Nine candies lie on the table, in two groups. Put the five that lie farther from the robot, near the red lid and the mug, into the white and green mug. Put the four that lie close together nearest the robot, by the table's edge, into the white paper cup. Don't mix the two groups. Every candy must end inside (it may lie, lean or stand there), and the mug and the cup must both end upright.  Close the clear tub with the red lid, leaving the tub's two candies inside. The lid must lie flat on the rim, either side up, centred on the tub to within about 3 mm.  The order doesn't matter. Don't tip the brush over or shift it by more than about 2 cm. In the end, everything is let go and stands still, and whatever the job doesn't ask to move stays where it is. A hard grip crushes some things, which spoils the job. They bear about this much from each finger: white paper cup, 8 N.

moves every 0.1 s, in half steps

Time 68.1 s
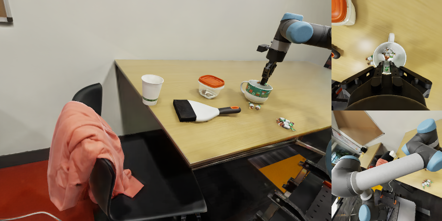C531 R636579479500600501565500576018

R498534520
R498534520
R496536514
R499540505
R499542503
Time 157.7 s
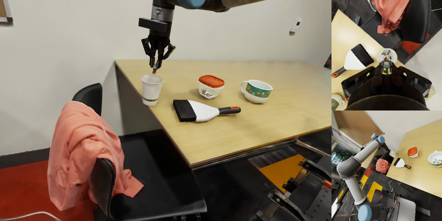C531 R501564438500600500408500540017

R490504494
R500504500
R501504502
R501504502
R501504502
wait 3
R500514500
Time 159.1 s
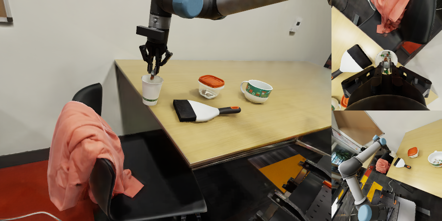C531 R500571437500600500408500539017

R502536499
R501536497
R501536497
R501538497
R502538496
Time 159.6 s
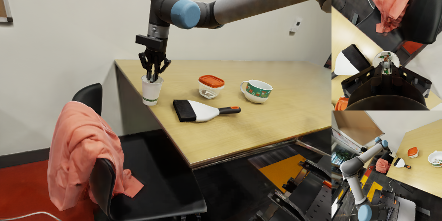C531 R500578437500600500408500539017

R502538496
R501528497
R501520497
R501514497
R501512497
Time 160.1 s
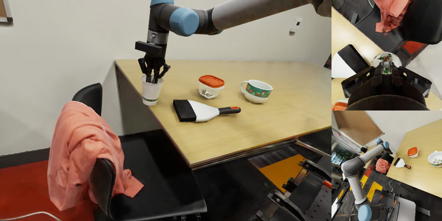C531 R500583437500600500408500539017

R501510497
R501506497
R501504497500500500514
R501504497500500500509
R501502497500500500509
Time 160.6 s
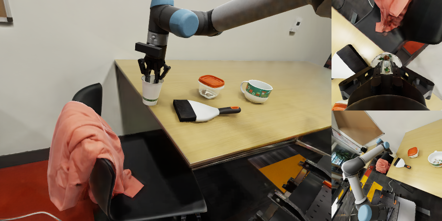C531 R500584437500600500408500539026

hold
R500488500
R500476500
R500464500
R498460501
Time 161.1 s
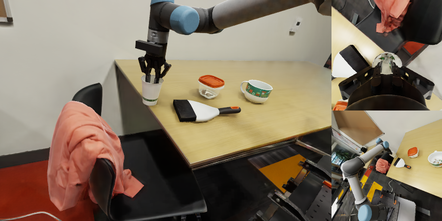C531 R500581437500600500408500539026

R499456503
R498456504
R498454504
R498454504
R498454504
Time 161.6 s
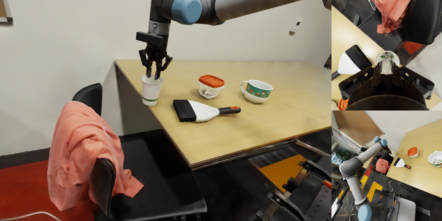C531 R500575437500600499408501539026

R498452504
R498452504
R498452501
R498456501
R498458504
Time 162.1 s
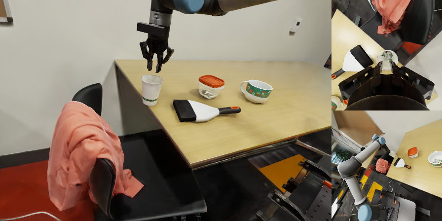C531 R500567437500600499408501539026

R498456504501500502540
R498454504501500502540
R498452501503500501540
R498456504503500501540
R499466503503500501531
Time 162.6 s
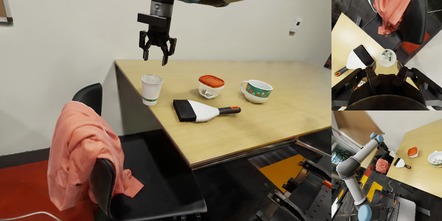C531 R500560437501600499408501539067

R498478504501500502518
R499486503501500502506
R499488503
R499490503
R499490503
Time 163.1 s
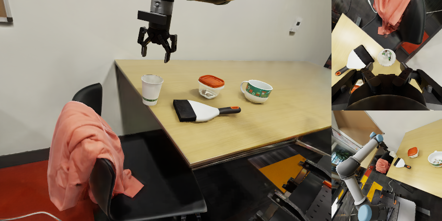C531 R500559437500600499408500539085

R500492500
R500494500
hold
hold
hold
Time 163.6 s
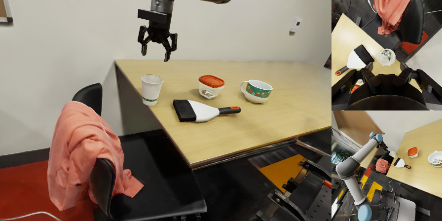C531 R500558437500600500408500539085

hold
hold
hold
hold
hold
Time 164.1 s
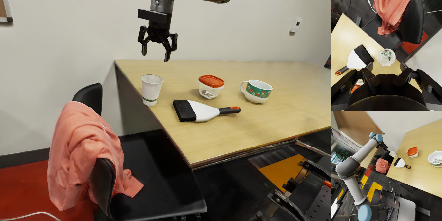C531 R500558437500600500408500539085

hold
hold
hold
hold
hold
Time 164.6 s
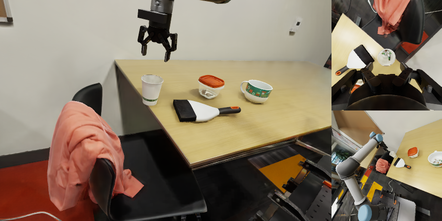C531 R500558437500600500408500539085

done
